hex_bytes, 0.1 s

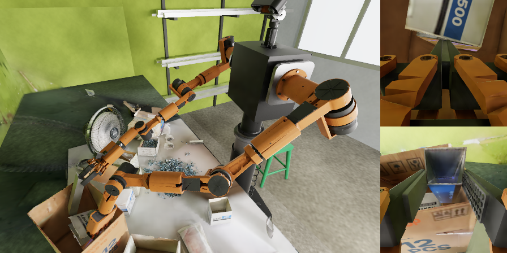R -440 609 506, -62 34 -71, -72 11 68, 40. L -367 750 353, -44 90 1, 46 22 86, 0. Base. Camera 868, 0 56 83, 100 0 0

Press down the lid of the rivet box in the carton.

8028127FF8008008009E57F78018067FF7DC7F9FDE800800800
